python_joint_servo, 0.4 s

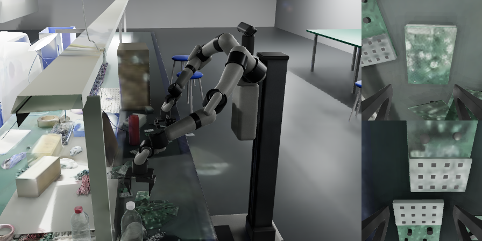R joints -50 60 -79 -105 -10 27 -49, 362 -232 14, 0 2 -100, 98 17 0, 74. L joints -39 34 -9 -40 -55 -32 -70, 511 451 42, 3 1 -100, -99 15 -3, 72. Camera 492 1795 828, -10 -93 -34, -99 11 0
right.servo_j([-0.866, 1.046, -1.380, -1.840, -0.182, 0.478, -0.855])
right.gripper.move(0.074)
left.servo_j([-0.680, 0.592, -0.151, -0.694, -0.968, -0.551, -1.230])
left.gripper.move(0.072)

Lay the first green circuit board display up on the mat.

right.gripper.move(0.075)
left.servo_j([-0.581, 0.445, 0.247, -0.735, -1.321, -0.667, -1.292])
left.gripper.move(0.073)
